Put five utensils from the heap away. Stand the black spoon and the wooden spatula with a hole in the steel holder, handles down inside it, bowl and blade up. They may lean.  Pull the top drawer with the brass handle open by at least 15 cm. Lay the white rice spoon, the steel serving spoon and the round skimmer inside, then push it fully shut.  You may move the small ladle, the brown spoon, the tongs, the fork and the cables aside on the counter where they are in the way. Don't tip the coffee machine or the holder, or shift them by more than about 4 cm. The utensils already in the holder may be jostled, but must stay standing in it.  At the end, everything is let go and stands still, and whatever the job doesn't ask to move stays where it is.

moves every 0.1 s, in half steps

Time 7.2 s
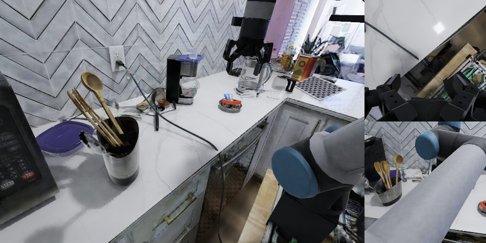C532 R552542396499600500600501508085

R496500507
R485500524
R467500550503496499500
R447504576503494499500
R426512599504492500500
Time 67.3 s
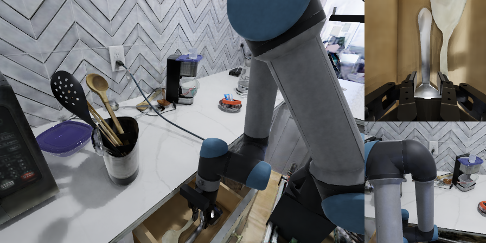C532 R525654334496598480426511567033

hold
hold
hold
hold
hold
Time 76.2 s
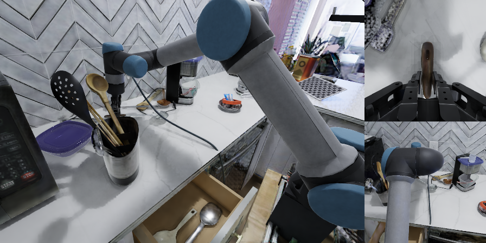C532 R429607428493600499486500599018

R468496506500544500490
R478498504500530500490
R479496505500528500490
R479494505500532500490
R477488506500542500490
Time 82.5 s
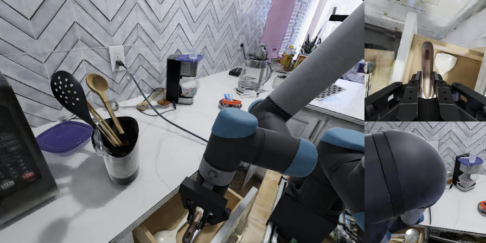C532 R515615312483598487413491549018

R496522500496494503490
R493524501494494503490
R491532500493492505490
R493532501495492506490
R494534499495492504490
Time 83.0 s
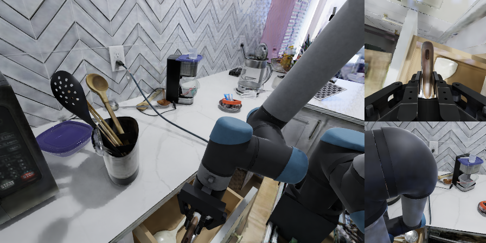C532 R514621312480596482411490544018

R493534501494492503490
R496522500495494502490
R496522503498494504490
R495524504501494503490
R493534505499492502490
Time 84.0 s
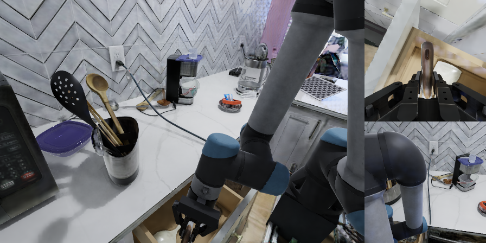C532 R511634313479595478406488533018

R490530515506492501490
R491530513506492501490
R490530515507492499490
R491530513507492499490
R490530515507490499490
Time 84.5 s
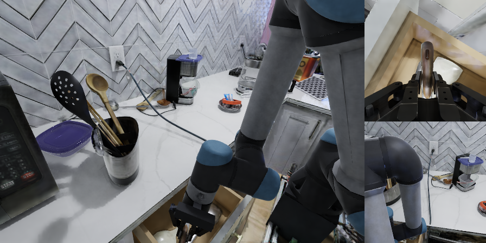C532 R509641316481596481404486526018

R491530513507490499490
R490530515507492499490
R490530515507492499490
R492530516510492498490
R492530516510492498490
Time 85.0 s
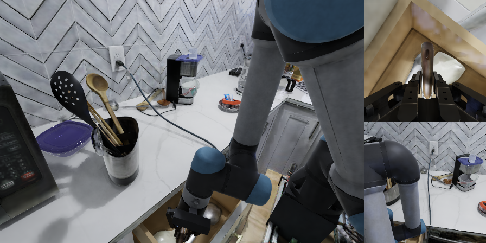C532 R508647319483598486403486519018

R493520510507494499490
R495518504
R497516501
R499514502
R497506501
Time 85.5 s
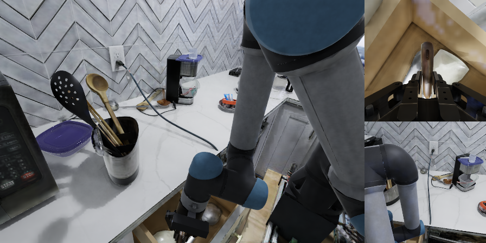C532 R507651320484598488402486516018

R497502501500500500514
R497502501500500500513
R499502502500500500513
R499502502500500500505
hold
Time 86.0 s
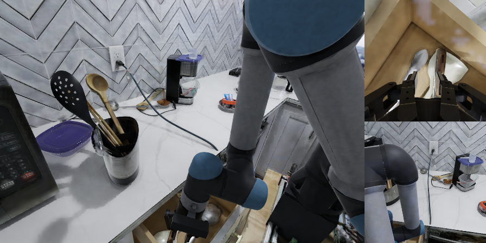C532 R507651320484598488402486516031

hold
hold
hold
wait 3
R505490498505514491500
R514478496509528482500
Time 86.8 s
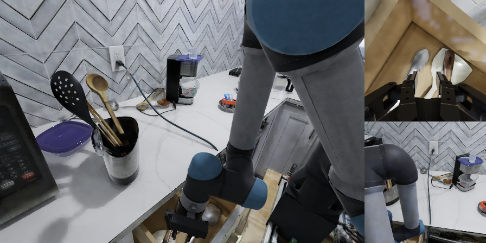C532 R508651320487599490403489521031

R516464495511536479500
R517458493513536480500
R514440496510536485500
R514424498508536489500
R514400503503536495500
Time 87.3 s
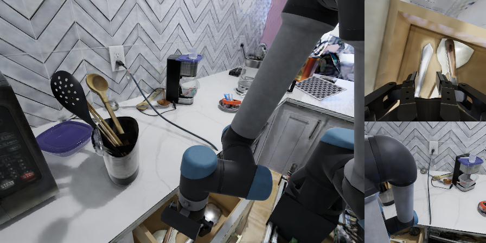C532 R512638319499600499412500548031

R517386502503536499500
R528384499504534509500
R541392495509528514500
R559408486513522523500
R568416482517516527500
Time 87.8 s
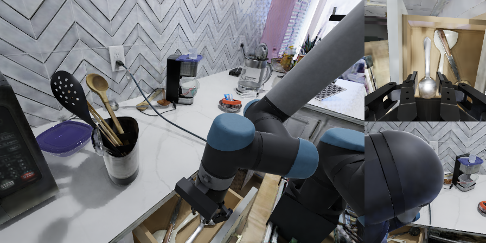C532 R521615318491599506426489567031

R583428476520512535500
R586432473522508536500
R589436472522508539500
R589436472523508537500
R557458482515506524500
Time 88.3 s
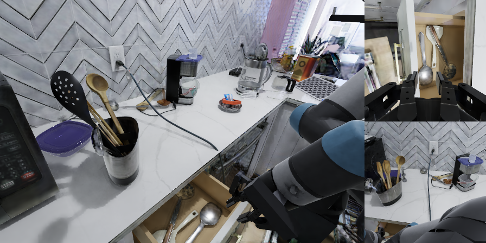C532 R540600312465590524439458567031

R525482491506502510500
hold
hold
hold
hold
R503504499
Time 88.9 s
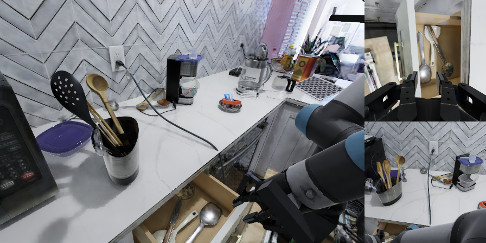C532 R542599312463589526440456567031

R499514497503500499500
R497528494504502497500
R497542489507502495500
R497554485508504493500
R498566483510504494500
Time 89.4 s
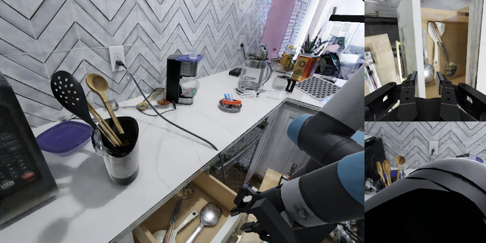C532 R541607310467589531440455566031

R500578482512504495500
R507586483514504496500
R514592482514504494500
R521592486515502497500
R525590491514500498500
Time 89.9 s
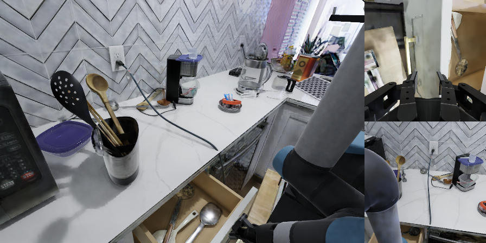C532 R544627307471586541440450562031

R530586495513500500500
R530576500513502500500
R529564501512500499500
R521548502509500500500
R513530500
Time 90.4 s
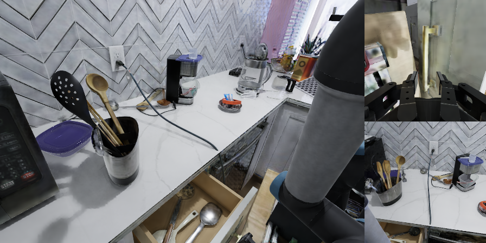C532 R551642307471582549440445557031

R504512500
hold
hold
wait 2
R497510505
R492520511
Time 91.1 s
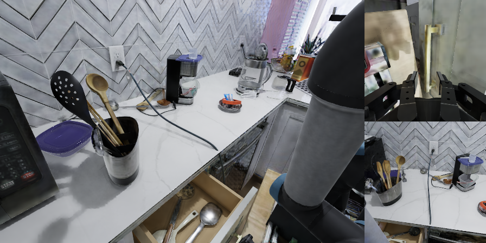C532 R551644307471582549440444557031

R489528517
R489526517
R489526517
R489526517
R491522513
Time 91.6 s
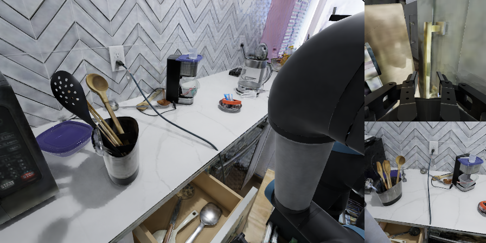C532 R549650311471582549440444557031

R491522513
R491524513
R494518511502500501486
R497508505502500501486
R497500501500500500488
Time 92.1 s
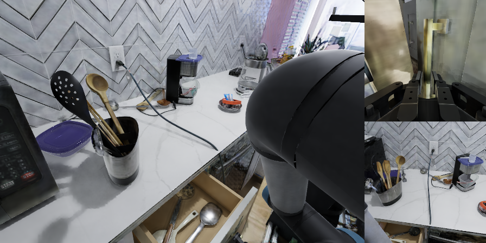C532 R547653313471582550440444557017

hold
hold
hold
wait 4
R492500507
R483500516501500503500
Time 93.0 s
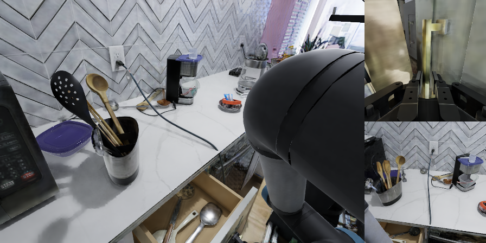C532 R546653314471582549440444557017

R477500522
R476500524
R476500524502500501500
R476500524
R479500523504500502500
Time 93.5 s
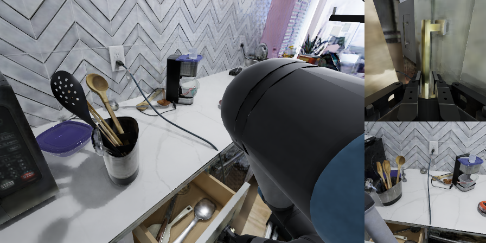C532 R541653319469581550441443557017

R479502523
R477502522
R476502524502500501500
R476500524504500502500
R478500525
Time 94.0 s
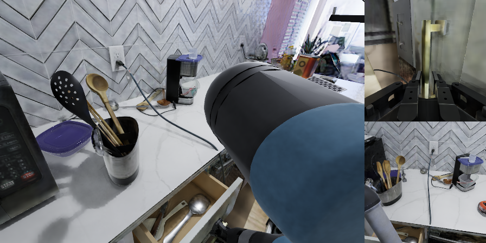C532 R536653324468580551441441555017

R478500525
R479502523501500503500
R479502523
R479502523503500504500
R478500525
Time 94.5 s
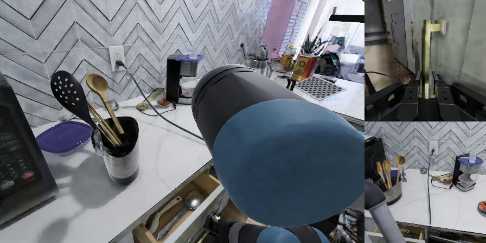C532 R531653329467579552442440555017

R478500525
R478500525
R476500524504502502500
R480500521
R480500521
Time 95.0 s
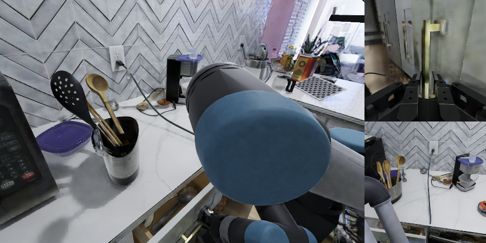C532 R525653334466578554443438554017

R479502523
R475502525502500501500
R476500524
R476500524503500504500
R476500524
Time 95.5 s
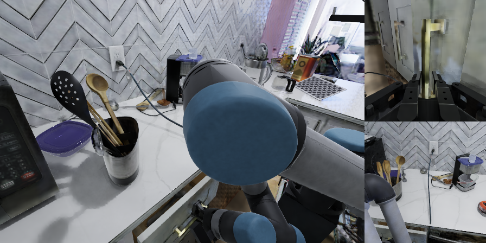C532 R521653338466577554444437554017

R477500522
R480500521
R477500522502500501500
R476500524
R474498525503500504500
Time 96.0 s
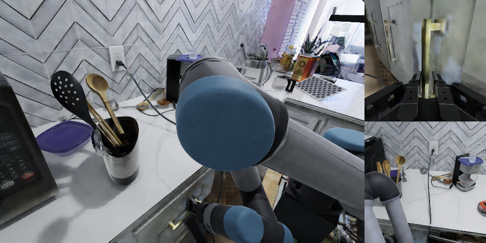C532 R515654344465576555444436553017

R476498524
R475498523
R478500520504500502500
R483498516
R490498511
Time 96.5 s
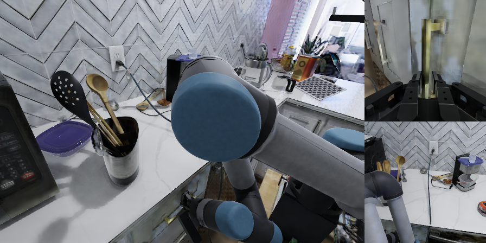C532 R511654348464574556445434552017

R495500504
R495498504
R504486493501500503513
R511474483501500503513
R517466475501500503511
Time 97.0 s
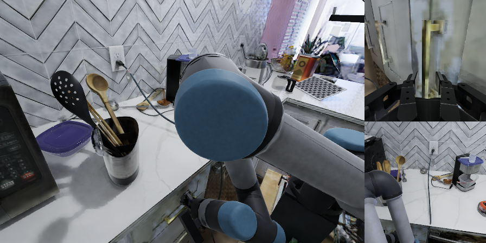C532 R512651346463574556445434552030

R518466474
R530436482488504501500
R540402492478506500500
R547378500470508500500
R546378499470506502500
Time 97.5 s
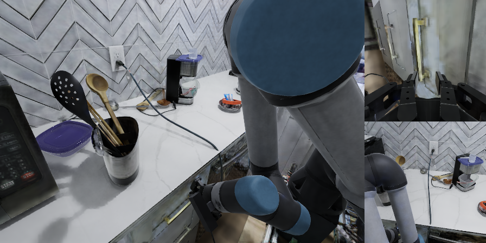C532 R519632344465581547447442562030

R540386505471510503500
R536390512471512503500
R524400533476520503500
R513408545478524504500
R496422563482532504500
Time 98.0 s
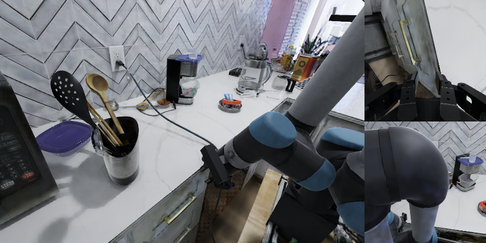C532 R525609350468589534459455579030

R489428573485536503500
R480434585485540503500
R477436587485542503500
R474438588484542505500
R474436588486542504500
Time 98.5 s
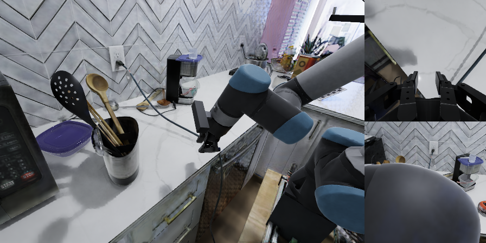C532 R520594369476592531488465593030

R477436587486542504500
R477436587486542504500
R477438587484542505500
R474438588484542505500
R474438588485542503500
